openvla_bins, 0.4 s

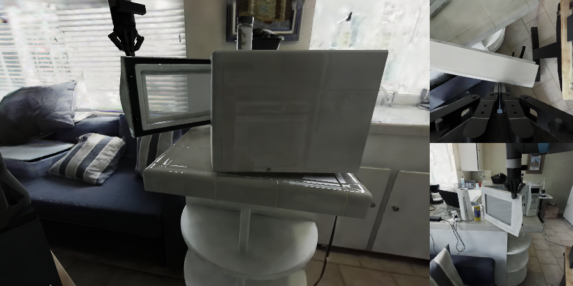R -305 -310 766, 11 96 24, -67 25 -70, 1. Camera 277, 1 -94 -34

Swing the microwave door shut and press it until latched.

178 150 71 130 92 117 0
